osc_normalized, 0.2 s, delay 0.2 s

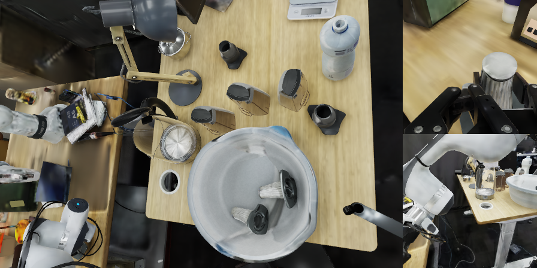R 505 640 36, -25 86 -44, 96 27 -1, 44. Camera 295 -407 869, 36 30 -88, -39 -82 -43

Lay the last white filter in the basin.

[-0.018, -0.175, 0.042, -0.112, -0.026, -0.004, 0.40]
